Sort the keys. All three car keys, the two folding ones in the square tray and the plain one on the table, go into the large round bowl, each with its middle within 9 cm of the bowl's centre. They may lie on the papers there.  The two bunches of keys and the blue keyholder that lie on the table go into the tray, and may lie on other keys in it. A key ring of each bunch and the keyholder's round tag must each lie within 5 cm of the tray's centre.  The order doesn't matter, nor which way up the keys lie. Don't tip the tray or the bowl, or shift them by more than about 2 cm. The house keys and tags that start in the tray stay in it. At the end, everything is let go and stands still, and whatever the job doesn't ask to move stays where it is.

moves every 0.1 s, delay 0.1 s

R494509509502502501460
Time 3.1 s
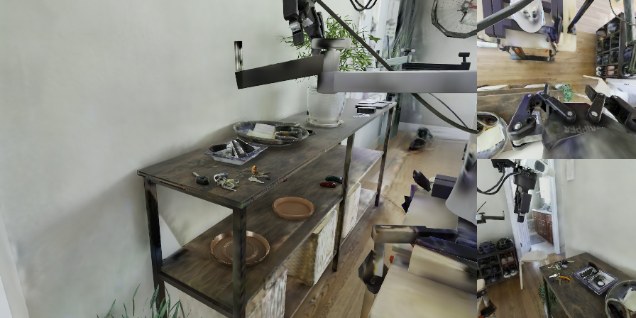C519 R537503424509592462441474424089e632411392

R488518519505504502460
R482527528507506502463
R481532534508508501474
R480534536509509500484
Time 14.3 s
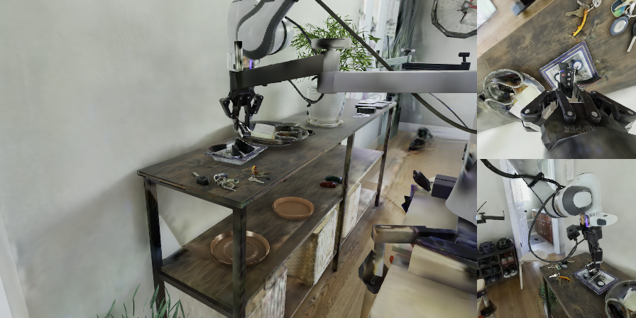C519 R504557495499599514411506456033e582429425

R515501543497495499490
R514501541496495499490
R514501541496495499490
R514501543496495499490
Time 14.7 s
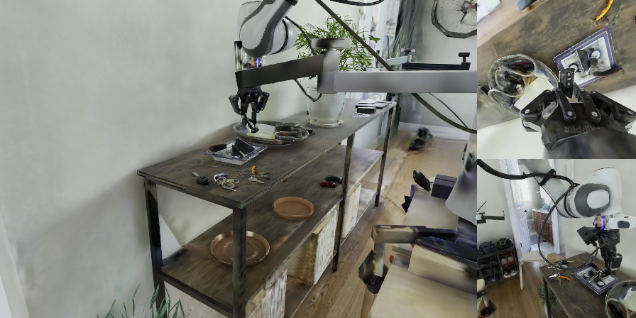C519 R510557509499599511413505451033e583431431

R513501543496495499490
R513502543496495500490
R513502544496495500490
R513502543496495500490
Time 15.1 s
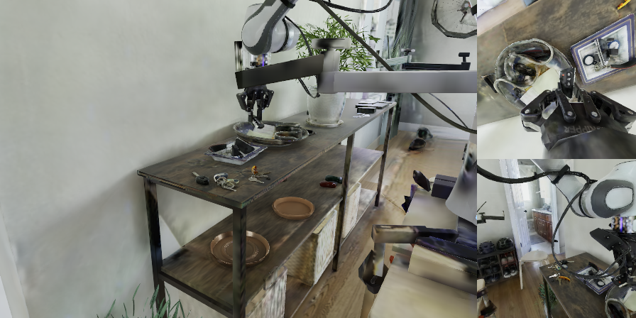C519 R515557523499600509415504447033e584435438

R513502544496495499490
R512501545496495499490
R512501545496495499490
R512503546496495500490
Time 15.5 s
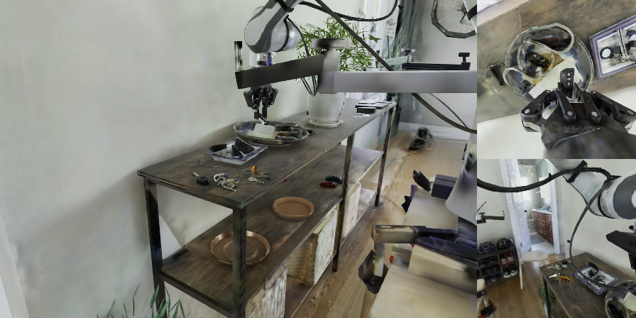C519 R521557535500600506418503442033e585440445

R512505547496495500490
R512507546496495500490
R509516541496496500490
R506522534497497500490
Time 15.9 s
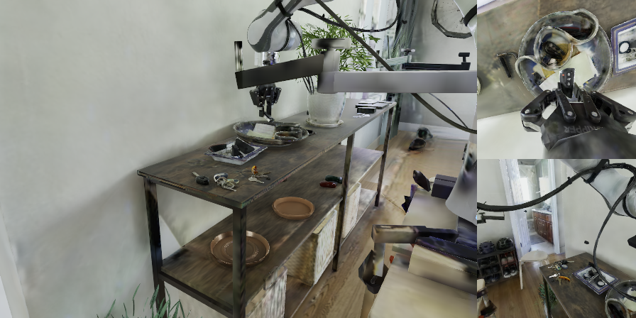C519 R526558548500600502422501438033e585448452

R503526527497498500490
R500520519
R498518512
R497515508
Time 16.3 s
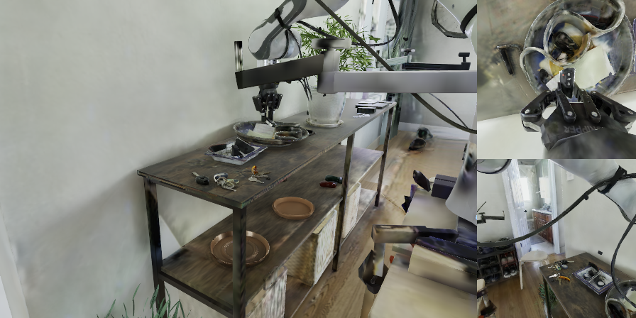C519 R528565555500600500423500436033e585457458

R498513505
R499511505
R500510505
R500509505
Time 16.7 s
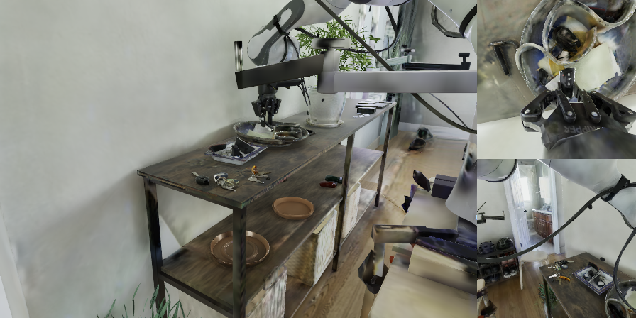C519 R527569556500600500423500436033e584461459

R500508504
R500508504
R499507504
R499505505
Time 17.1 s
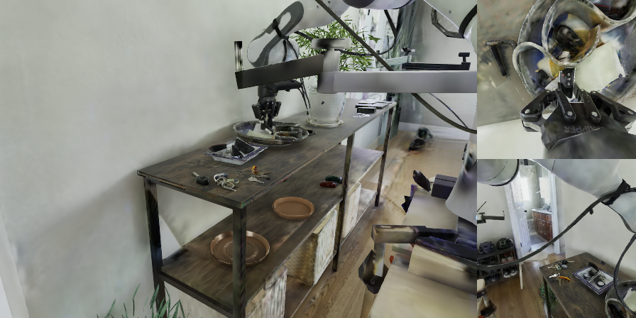C519 R528572556501600499423500436033e583463460

R499502505
R499500505
R499500505
R499499505
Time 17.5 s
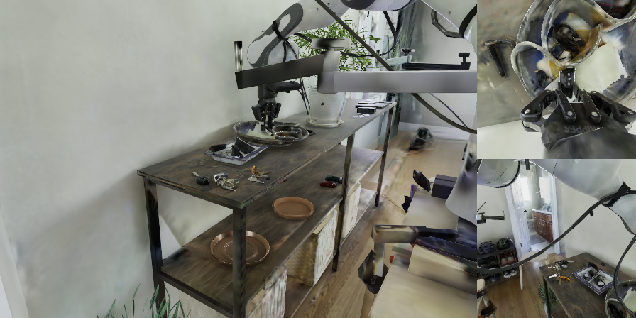C519 R528573556501600499423500436033e583463460

R499500504
R500500503
hold
R500501501501499500514
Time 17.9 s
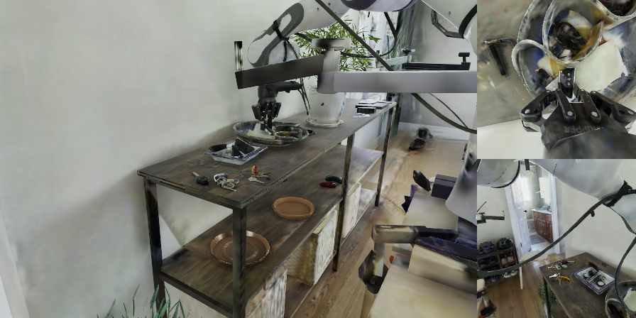C519 R528573557500600499423499436033e584464461

R500501500501499499511
R500500499500499499511
hold
hold
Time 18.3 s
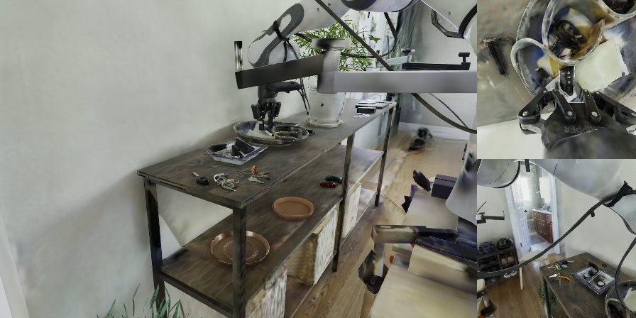C519 R527573557499600499423499436044e584464461

hold
hold
hold
hold
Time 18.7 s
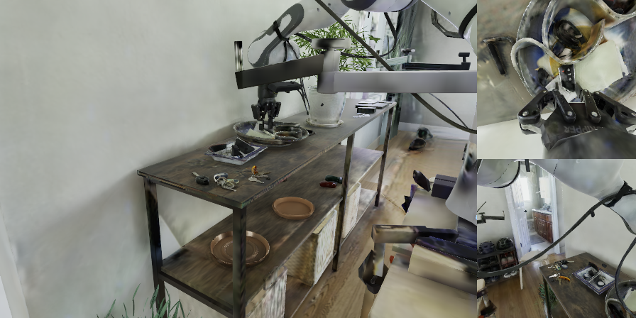C519 R527573557499600500423499436044e584464461

hold
hold
hold
hold
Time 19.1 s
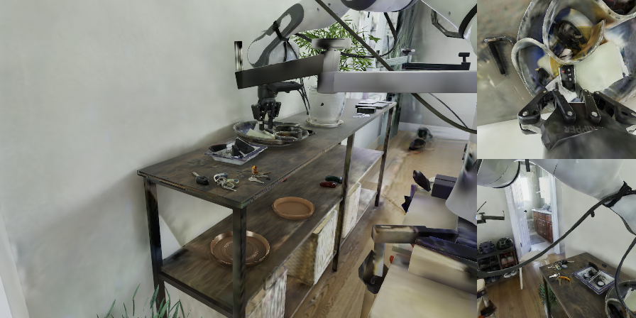C519 R527573557500600500424500435044e584464461

hold
hold
hold
R500487500
R499474499
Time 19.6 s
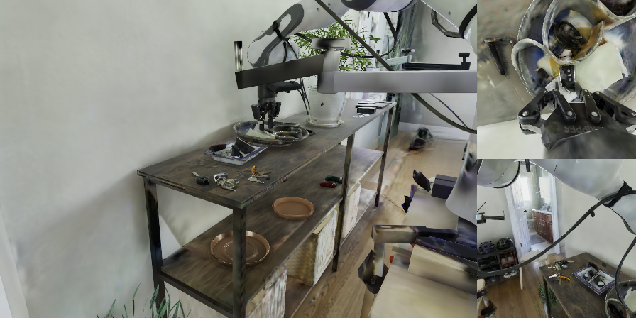C519 R527573557500600499424500435044e584464460

R493468487
R488465474
R486467463
R485476453500503499480
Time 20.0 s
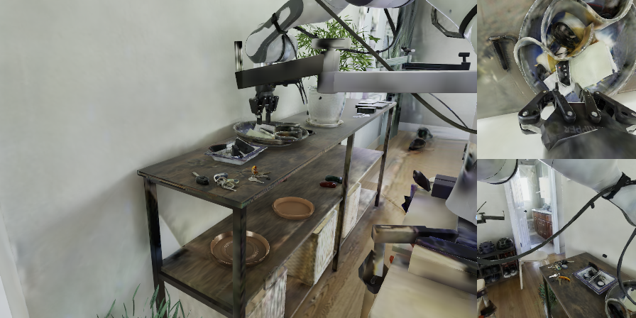C519 R524566556500600500425500434044e583461459

R486483447500504499480
R488489446500505499484
R488493447501506500495
R489495447501506500500
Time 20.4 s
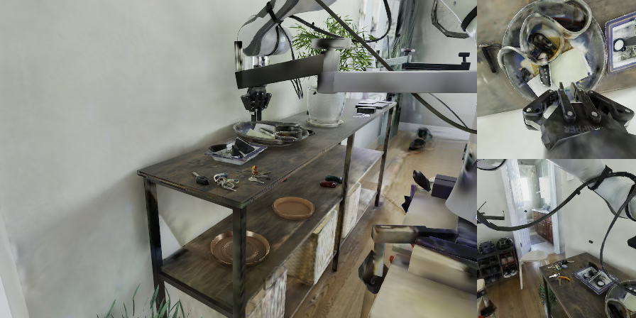C519 R516561543500600498424499435024e581453453

R489496448501506500500
R489496448502506500500
R489495449502506501500
R489495449502506501500
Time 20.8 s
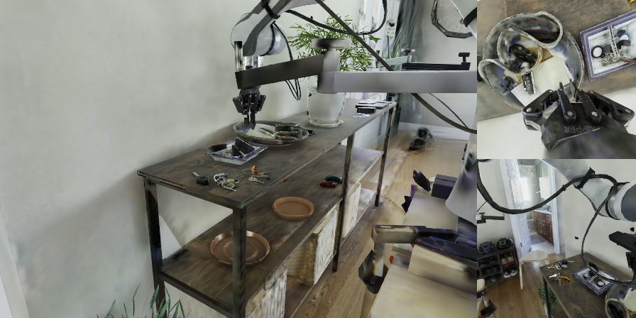C519 R509562530501600498422499437025e579447447

R489494449502506501500
R488494449502506501500
R488494450502505501500
R488495450502505500500
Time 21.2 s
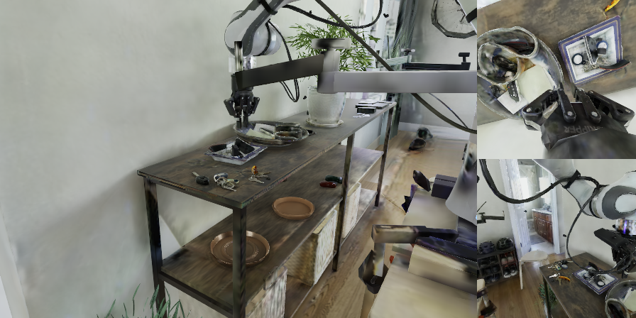C519 R503562516501600498420499440025e578443441

R488495450502505501500
R488495451502506501500
R488495451502506501500
R488495451501506501500
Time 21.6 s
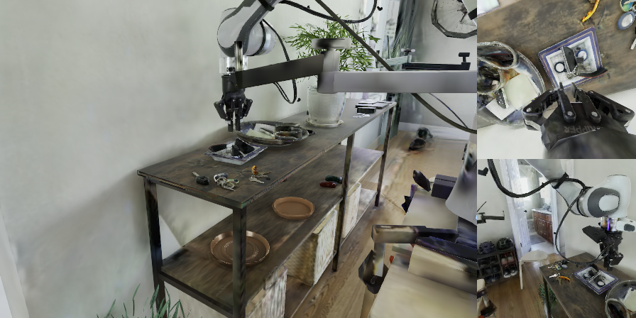C519 R496561503501600499418500442025e576440435

R487495451501506501500
R487496451501506501500
R486496451502506502500
R486496452502505502500
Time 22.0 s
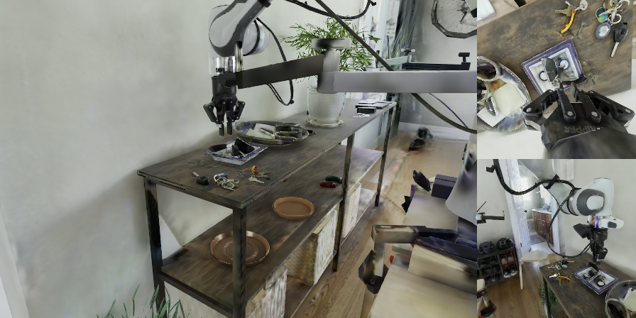C519 R490561490502600498417501445025e574438430

R486496452502505502500
R487495452501505501500
R487495452501506501500
R487498452501505501500
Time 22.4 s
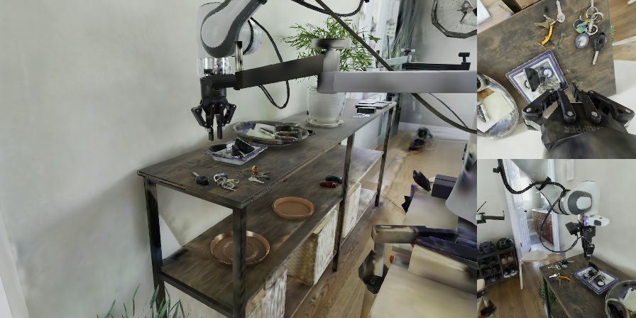C519 R483561476502600499415501447025e572437425

R487500453501505502500
R488502456501505502500
R493501467501504502500
R496503473501504501500
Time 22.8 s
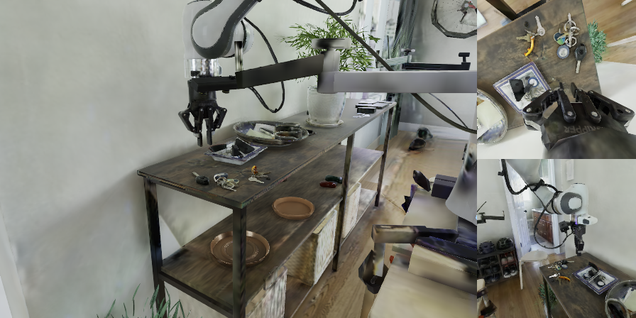C519 R477562463502600499414501449025e570437421

R497505478501503501500
R497507480501503502500
R497508481501503502500
R497509483501503502500
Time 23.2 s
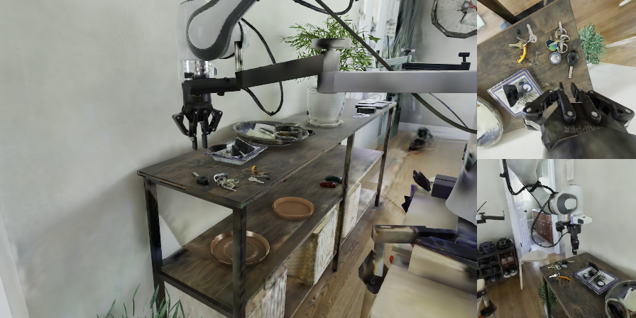C519 R474562457502600499413501450025e569437419

R498508486501503501500
R498507487501503501500
R498506489501503502500
R497506489500502502500
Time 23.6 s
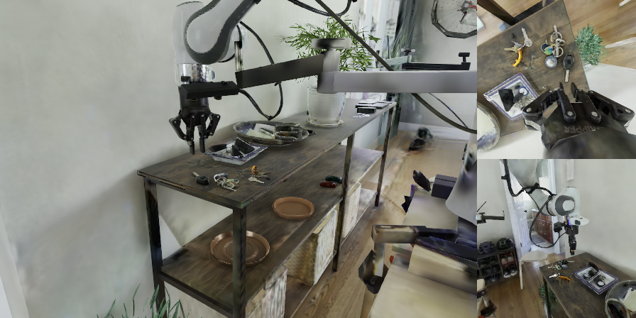C519 R473564453502600499413502450025e568437418

R497506490500502502500
R498505492500502502500
R499504494501503502500
R499503495501503502500
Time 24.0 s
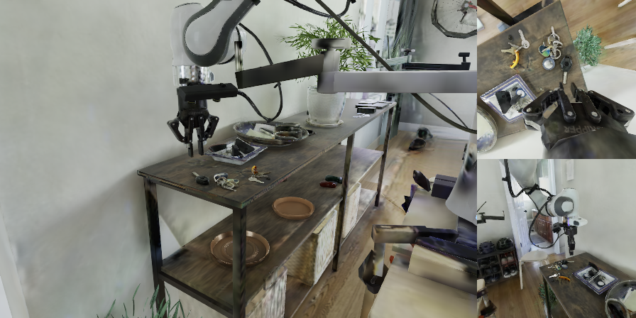C519 R472565452502600499413501450025e567438417

R500502496501503502500
R500502497501502502500
R500502497
R502502497
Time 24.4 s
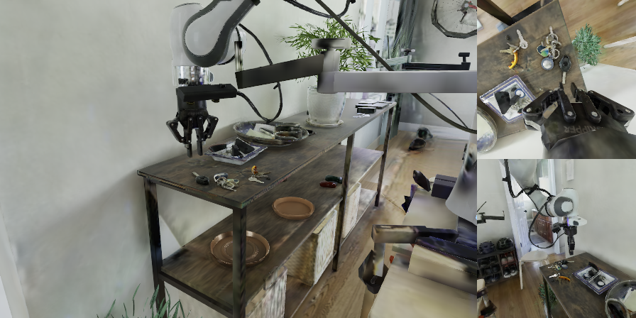C519 R472565451501600500413501451025e567438417

R503502497
R503500497
R502499498
R502497499
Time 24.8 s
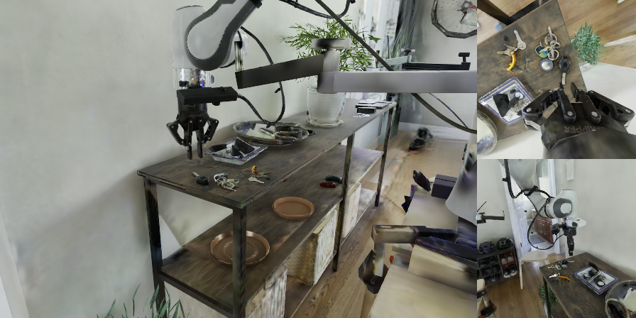C519 R472567451500600500412500452025e567438417

R501496500
R501496500
R502497500
R502498500
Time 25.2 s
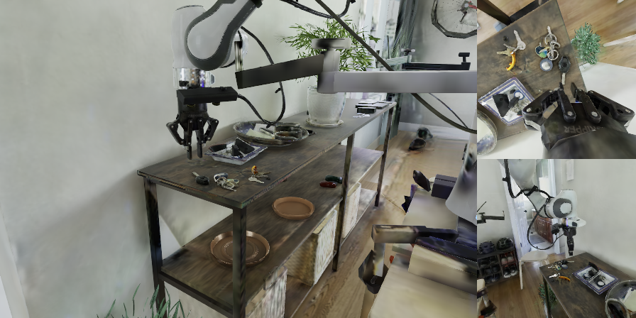C519 R472566451500600500412500452025e567438417

R502499500
hold
hold
hold
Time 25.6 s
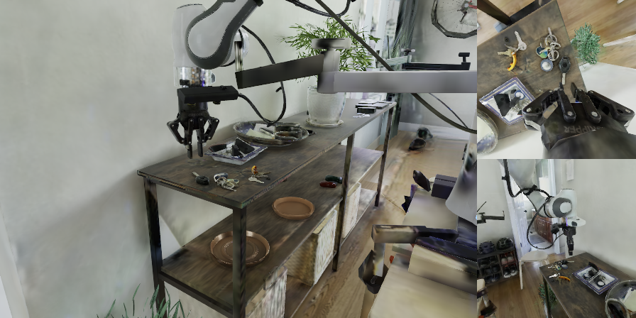C519 R472566450500600500412500452025e567437417

hold
R500510501
R500520501
R499528501
R497535502
R495535503
R494533503
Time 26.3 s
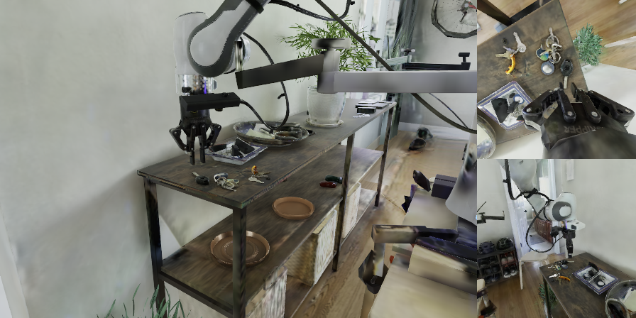C519 R474571450501600500412501452025e566439417

R493526504
R492521504
R492514505
R491510505
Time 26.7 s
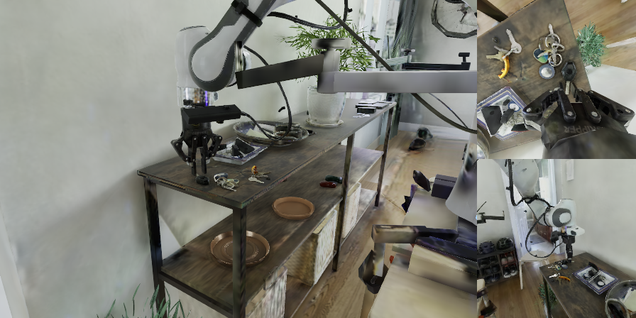C519 R474577449501600500412501452025e564442418

R491507505
R491506505
R491506505
R491506505
R492506505
R494506504
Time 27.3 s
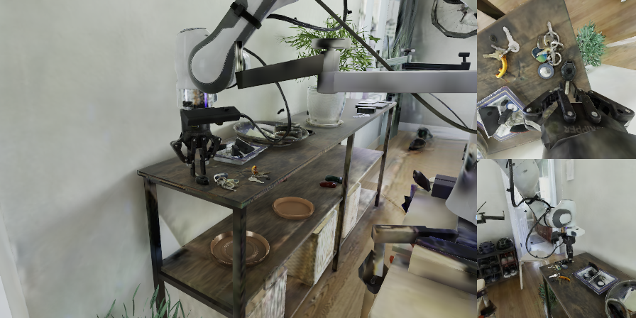C519 R473578450500600500412500452025e563443418

R496504503500499500476
R498502501500499500476
R500500500500499500480
R502500500499499500490
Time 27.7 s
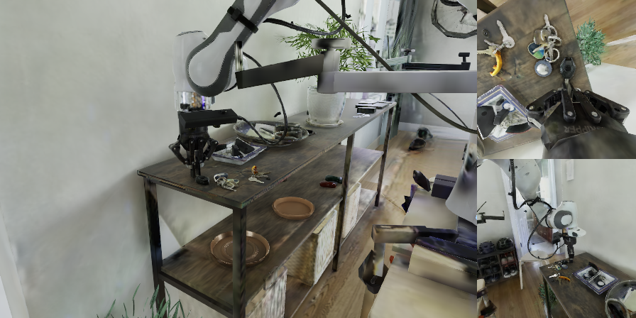C519 R472580451500600500412500452009e562444419

R502499499499499499493
R502500499499499499493
R502499499499499499493
R502499499
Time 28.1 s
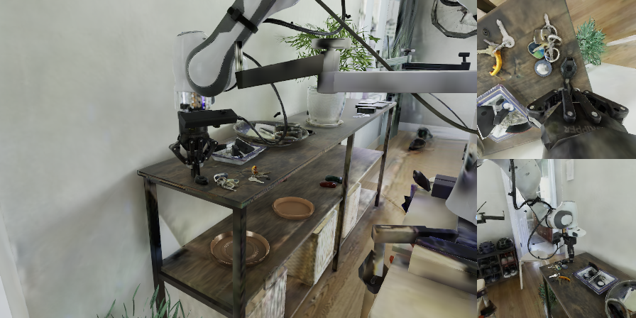C519 R472580451500600500412500452008e562444419

R502499499
R502500499
R502499498
R501497498
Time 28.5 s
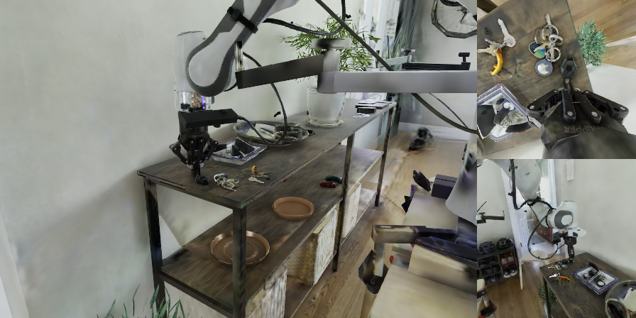C519 R472580451500600500413500451008e562444419

R500494498
R500487498
R499480498
R500470498
